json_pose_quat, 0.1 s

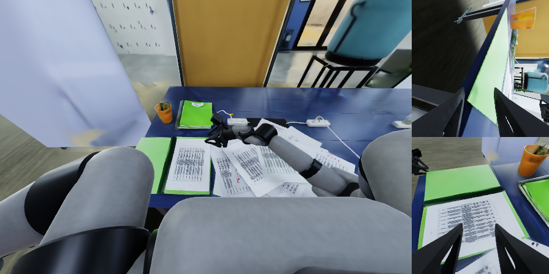R 476 55 193, 24 83 -50, 96 -28 0, 44. L 292 528 8, 85 -35 -39, 30 -28 91, 40. Base. Camera 63 59 640, 68 1 -73, 0 -100 -1
{"right": {"position": [0.476, 0.055, 0.193], "rotation": [0.301, -0.692, -0.519, -0.402], "gripper": 0.044}, "left": {"position": [0.292, 0.528, 0.008], "rotation": [0.434, 0.726, 0.412, 0.339], "gripper": 0.040}, "base": [0.000, 0.000, 0.000]}

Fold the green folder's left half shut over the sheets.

{"right": {"gripper": 0.045}, "left": {"position": [0.292, 0.526, 0.019], "rotation": [0.433, 0.732, 0.405, 0.337]}}
